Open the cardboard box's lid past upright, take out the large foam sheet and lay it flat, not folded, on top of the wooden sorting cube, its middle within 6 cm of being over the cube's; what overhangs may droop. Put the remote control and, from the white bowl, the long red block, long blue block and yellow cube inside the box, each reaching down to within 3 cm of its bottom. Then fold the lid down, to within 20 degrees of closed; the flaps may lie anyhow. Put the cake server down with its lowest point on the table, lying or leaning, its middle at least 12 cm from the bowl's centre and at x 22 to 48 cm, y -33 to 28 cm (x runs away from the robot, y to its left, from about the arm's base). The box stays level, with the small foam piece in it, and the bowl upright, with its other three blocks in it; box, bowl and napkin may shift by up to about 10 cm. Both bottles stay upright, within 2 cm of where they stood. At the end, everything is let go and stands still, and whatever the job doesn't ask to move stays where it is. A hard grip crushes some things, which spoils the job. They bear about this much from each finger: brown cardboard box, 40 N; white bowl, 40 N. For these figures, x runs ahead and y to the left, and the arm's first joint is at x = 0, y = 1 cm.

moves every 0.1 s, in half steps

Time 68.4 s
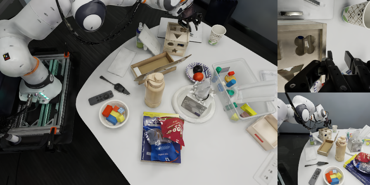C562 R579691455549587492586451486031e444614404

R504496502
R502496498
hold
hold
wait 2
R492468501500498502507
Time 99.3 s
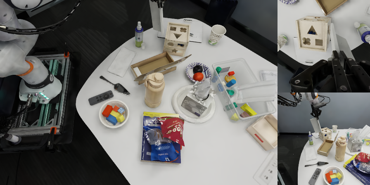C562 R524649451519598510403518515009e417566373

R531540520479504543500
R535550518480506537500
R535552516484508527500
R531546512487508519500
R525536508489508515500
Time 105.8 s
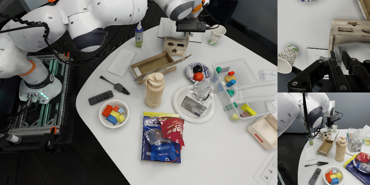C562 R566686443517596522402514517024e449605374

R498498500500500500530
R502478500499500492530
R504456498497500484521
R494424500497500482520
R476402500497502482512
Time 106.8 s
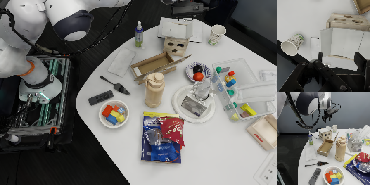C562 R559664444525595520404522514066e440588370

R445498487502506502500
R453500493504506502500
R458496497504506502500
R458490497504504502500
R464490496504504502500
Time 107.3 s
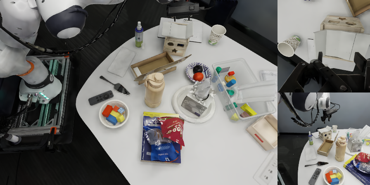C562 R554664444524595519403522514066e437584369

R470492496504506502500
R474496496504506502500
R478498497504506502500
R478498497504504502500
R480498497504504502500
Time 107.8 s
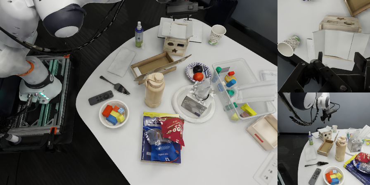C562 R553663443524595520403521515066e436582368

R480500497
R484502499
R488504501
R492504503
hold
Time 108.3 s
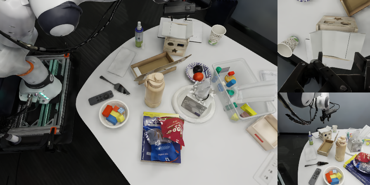C562 R550663443524595520404521516066e434580367

hold
R504500502
R504500500
R504500502
R504500502
R504500502
R504500502
R504500502
R504500502
R523518511497502492481
R541538521495502486481
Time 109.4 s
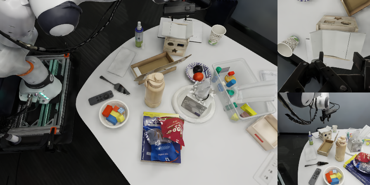C562 R551663443525595520404522517058e435581368

R560560528491502481464
R570576536487504479473
R558562532491502483482
R562560532491502483472
R570558530489504481480
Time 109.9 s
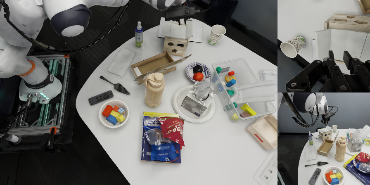C562 R559674448535592515407533516021e440587373

R559544518491504483481
R561550518493504484484
R563556512493502484493
R568558504493502484494
R568562500495502484500
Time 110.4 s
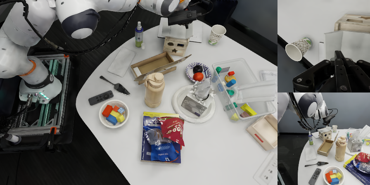C562 R567683450543590511410541516000e444595379

R566556500495502486500
R566548500497502488500
R564540500497500490500
R562534500497500490500
R550526503495498492500
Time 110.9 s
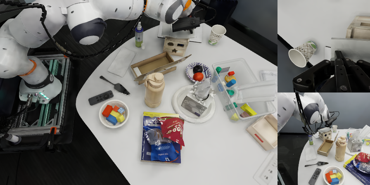C562 R575690448546588511412544517000e448604381

R536518504496498494500
R520488507494498496500
R506462506494496498500
R488438507494496502514
R470426504495496508509
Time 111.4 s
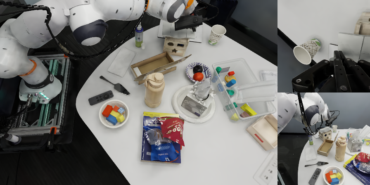C562 R578687450548587512413546518003e448606382

R446418503495498516528
R426418501495498522519
R408424500496496526540
R400428498496496528531
R406440496496496524536
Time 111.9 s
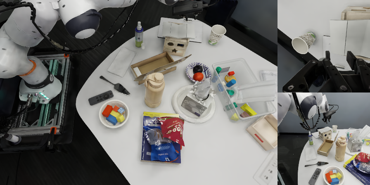C562 R568669454538592514408535519043e444595380

R413452493495496522528
R437476490495494516519
R455494487495494510510
R471506484494496506500
R479512483494496506500
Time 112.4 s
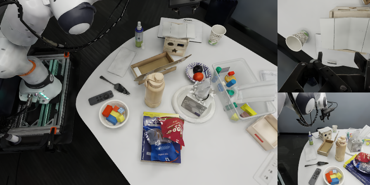C562 R561663454532594514406529519067e441589378

R481510487494496506500
R483506489494496504500
R485502491496498504500
R490500493
R494498494
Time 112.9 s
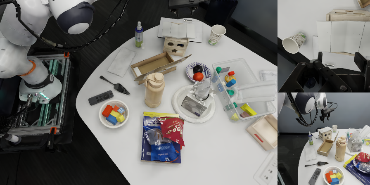C562 R559664453530595513405527517067e440589378

R498498498
hold
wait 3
R498502500e498498500
R490506497498500500500e494492498
R477512489496500502500e486480497
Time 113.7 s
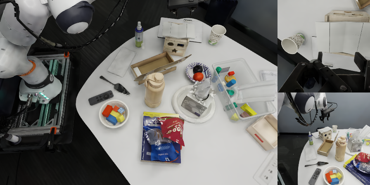C562 R558665452529595513405526517067e439588377

R461518478494502504500e476466494
R443522462492506506500e461450490
R430528442492510506500e449436487
R415534423490514507500e435424486
R402538402490518507500e421414485
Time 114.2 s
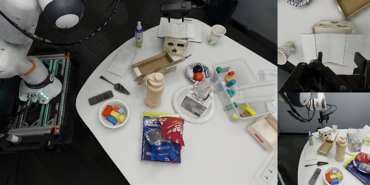C562 R546671445522597508404520518067e434581376

R388544381491524509500e409410486
R375546360491532509500e395406485
R364544340491538509500e383408487
R351542329493544508500e373410488
R338540322494550506500e363414491
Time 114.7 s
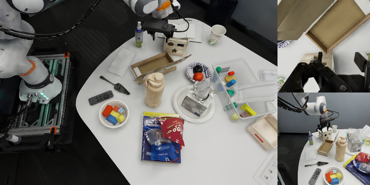C562 R524682419511599499407510535067e418567373

R330536320496554506500e355422493
R320534323496556504500e352430497
R317530333498558502500e350440500
R316528349500560500500e350452502
R317526369502558498500e352462503
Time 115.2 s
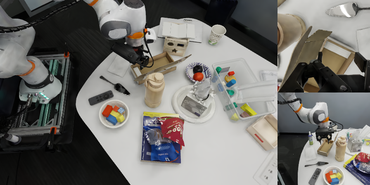C562 R491691385500600496424503565067e396556371

R325526389504556496500e358472505
R338524404504552494500e366480507
R355522421504548494500e378488508
R376518440504544494500e392494507
R401514456501538492500e408498506
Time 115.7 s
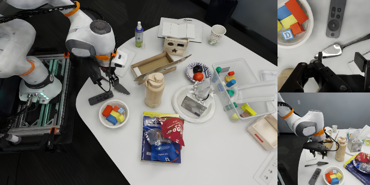C562 R460698368496600500448498585067e376553372

R428510471501530492500e428500505
R459502481499520492500e448502505
R487496491499512492500e468502504
R508492495497508490500
R518492497497504492500
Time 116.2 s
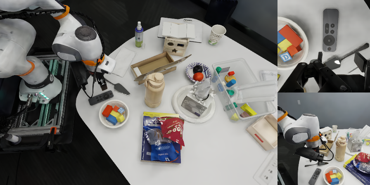C562 R449700365497600501456498590067e368553372

R522492499497504492500
R522494499497502492500
R522494499498502494500
R518494499
R512496501
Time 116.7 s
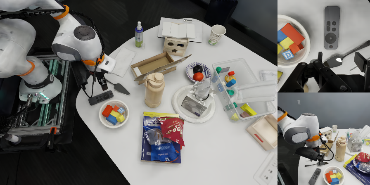C562 R451699365499600500458499591067e367553373

R510498501
R508498501
R506498500
hold
hold
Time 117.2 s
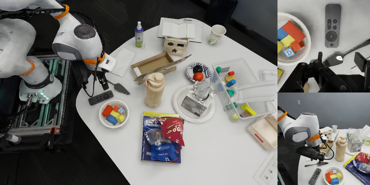C562 R452699365500600500457500590067e367553373

hold
hold
hold
hold
hold
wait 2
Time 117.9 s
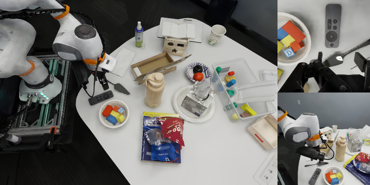C562 R452699365500600500457500590067e368553373

hold
hold
hold
hold
R494530498500500500494
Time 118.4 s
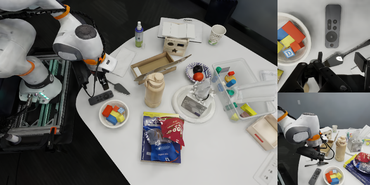C562 R452699365499600500457500590066e369553372

R490558497502500500494
R490566497
R486584495
R484594495
R482600493
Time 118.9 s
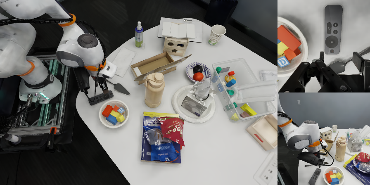C562 R450710365498600500458499591061e382553370

R484582493
R488574495
R492564497
R498558496
R500552498
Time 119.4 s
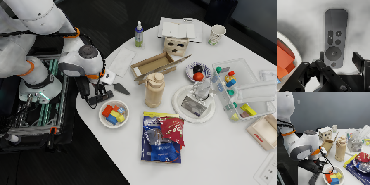C562 R447723363498600500457499590061e400557365

R504540502
R506534504
R508526505
R506524504500498494500
R506522504500498494500
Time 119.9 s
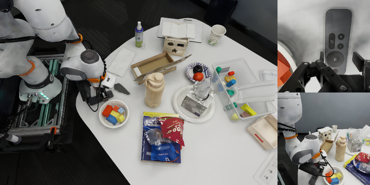C562 R447729363497600501457498590061e409561364

R506522504
R506520504
R506514502
R506508502
R506504502
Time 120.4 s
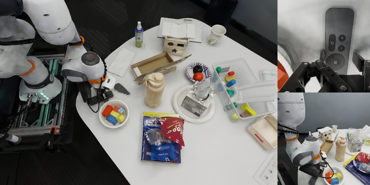C562 R447731364497600501457498590061e413563364

R500500500500500500500
hold
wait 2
R500500500500500500480
R500500500500500500480
R498500500500500500483
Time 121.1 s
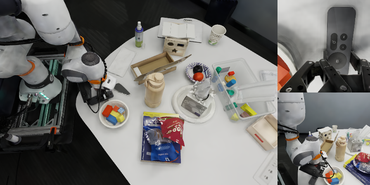C562 R448731363498600501458498591048e412563363

R492502506500498502492
R492502506500498502492
R492502506500498502492
R492502506
R492502506
R492502506
R492502506
R492502506
R492502506
R492502506
R492502506
R495468510
R497434514
R522408535
R551388545
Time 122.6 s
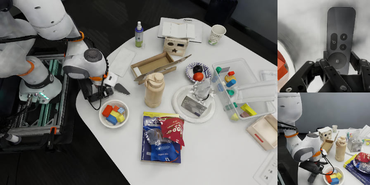C562 R449726367495600502457496590048e407560364

R567404552497500492490
R572430558497500492490
R570458562498500494490
R547480547
R551488549
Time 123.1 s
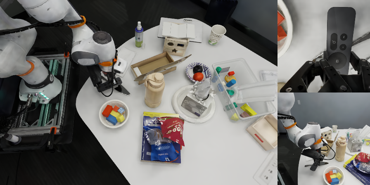C562 R462715376498600500456499590048e398556369

R557494552
R568494562
R555496551
R560498554500500498490
R564498556
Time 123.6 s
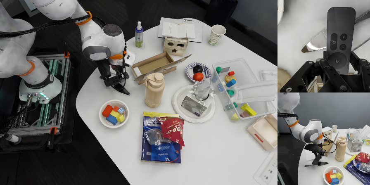C562 R472714385498600500456499590048e403558370

R572496562
R557496548
R561498548
R567500550
R578498555
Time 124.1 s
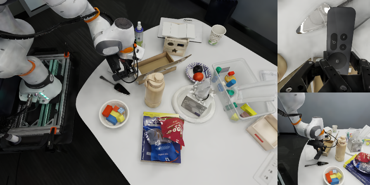C562 R483713393499600500456500590048e410561371

R563500546
R567500546
R573502543
R583500549
R567500540
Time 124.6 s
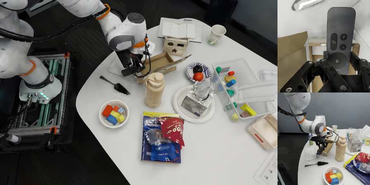C562 R495713400499600500456499590048e417566372

R571502542
R575504541
R587504547
R571502540
R573504541
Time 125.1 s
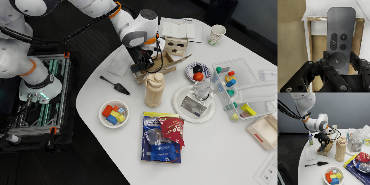C562 R507713406499600500456499590048e424571373

R577504541
R581502543
R571500540
R565502538
R554502535
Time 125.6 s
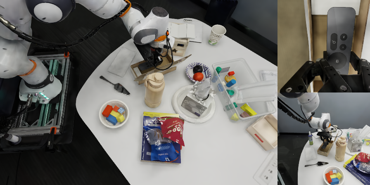C562 R519714411498600500456499590048e431577375

R548500533
R542498529
R536496528
R530496524
R528496524
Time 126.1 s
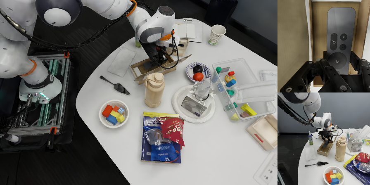C562 R526715414498600500456499590048e435582376

R525496522
R523494523
R521494523
R515494521
R509494517
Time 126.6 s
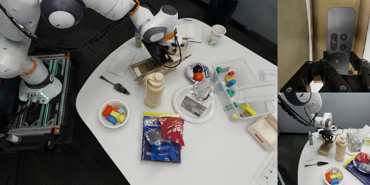C562 R529715415498600500456499590048e437584377

R507494516
R505494516
R503494514
R501494510
R500498504
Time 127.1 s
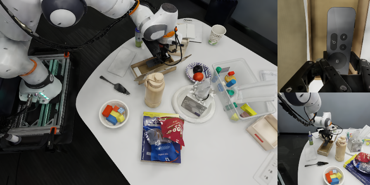C562 R529714417499600499456500590048e437585379

hold
hold
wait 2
R498498502
R496498502
R496498502
